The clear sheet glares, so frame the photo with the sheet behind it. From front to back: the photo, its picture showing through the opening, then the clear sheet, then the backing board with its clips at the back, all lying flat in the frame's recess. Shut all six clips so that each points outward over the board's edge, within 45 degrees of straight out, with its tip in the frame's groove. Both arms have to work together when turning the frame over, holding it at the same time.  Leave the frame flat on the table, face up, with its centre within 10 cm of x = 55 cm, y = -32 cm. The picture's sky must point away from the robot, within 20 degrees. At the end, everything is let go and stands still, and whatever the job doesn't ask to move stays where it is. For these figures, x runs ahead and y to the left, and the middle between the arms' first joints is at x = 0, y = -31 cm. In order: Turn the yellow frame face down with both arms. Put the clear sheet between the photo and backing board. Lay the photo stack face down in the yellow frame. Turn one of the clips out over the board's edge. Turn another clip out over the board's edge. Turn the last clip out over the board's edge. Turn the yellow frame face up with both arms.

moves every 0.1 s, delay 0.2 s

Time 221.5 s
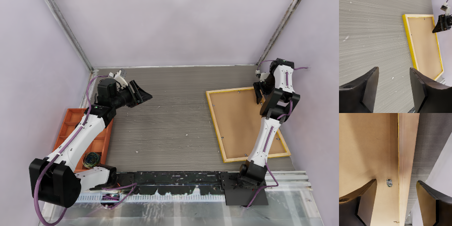C561 R631712387505600502600495508059 L470659363560542569569429483048

R501510502
R501510502
R501510502
R501510502
R501510502
R501510502
R501510502
R501510502
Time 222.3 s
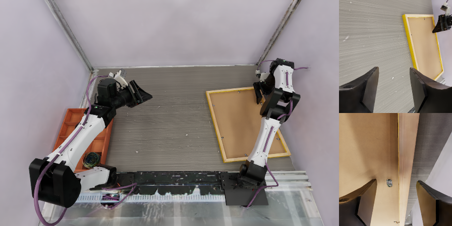C561 R631712387505600502600495508059 L470659363560542569569429483048

R501510502
R501510502
R501510502
R501510502
R502510502500500500493
R502510503500500500493
R504510503500500500484
R506510504500500500488
R507509504500500499480
R507509503500499499487
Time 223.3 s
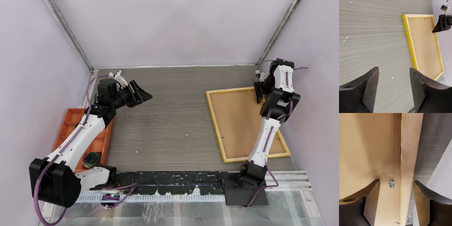C561 R630713387503600503600496508046 L470659363560542569569429483048

R506510501500499499480
R505510499499500500487
R505509498499500500486
R502509496497499502493
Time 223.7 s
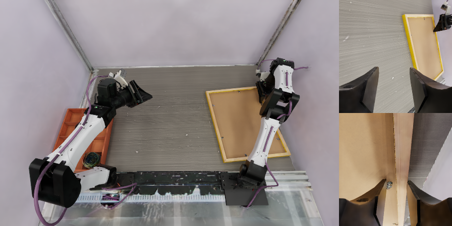C561 R632713389506600504599494508026 L470659363560542569569429483048

R501509495497499502495
R501508494497499503500
R500508494497499503500
R500508494497499503500
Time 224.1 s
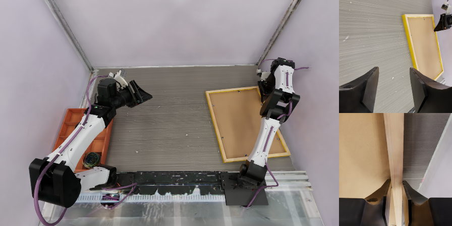C561 R633713389507600505599493508016 L470659363560542569569429483048

R500508494497500502500
R500508494497500503500
R500508494497500503500
R500508494497500502500
R500508494497500502500
R500508494497500501500
R500508494497500501500
